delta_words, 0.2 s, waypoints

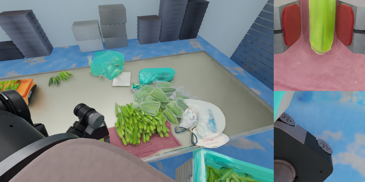R 559 796 -239, 0 100 0, 12 0 -99, 106. L -239 851 258, 1 100 -6, 94 1 34, 36. Base. Head 30 48. Camera 862, -1 75 67, 100 1 0

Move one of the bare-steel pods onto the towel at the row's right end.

R right 0 tipaway 0 close 1 L right 2 up 2 away 2 tipaway 0 open 3 B500500500 E500500
